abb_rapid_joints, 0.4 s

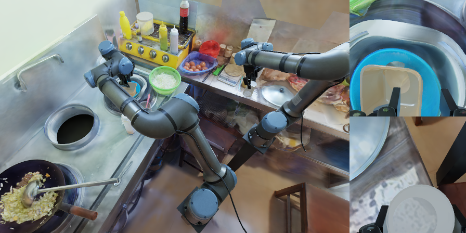R joints -103 -89 -117 -93 83 168, 263 -531 145, -50 0 -87, 0 100 0, 57. L joints -89 -135 -43 -90 78 140, 802 131 227, 3 -21 -98, -64 75 -17, 39. Camera 21 464 1048, 39 -38 -84, -69 -73 1
T_ROB_R: MoveAbsJ [-103.0,-89.3,-116.9,-93.2,83.4,168.1], vmax, fine, tool0;
T_ROB_R: g_MoveTo 57.3;
T_ROB_L: MoveAbsJ [-89.4,-135.0,-43.4,-90.4,78.0,139.7], vmax, fine, tool0;
T_ROB_L: g_MoveTo 39.1;

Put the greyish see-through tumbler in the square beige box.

T_ROB_R: MoveAbsJ [-102.8,-86.6,-112.3,-100.1,84.0,167.4], vmax, fine, tool0;
T_ROB_R: g_MoveTo 16.3;
T_ROB_L: MoveAbsJ [-90.9,-131.3,-45.7,-107.6,60.7,133.7], vmax, fine, tool0;
T_ROB_L: g_MoveTo 87.6;
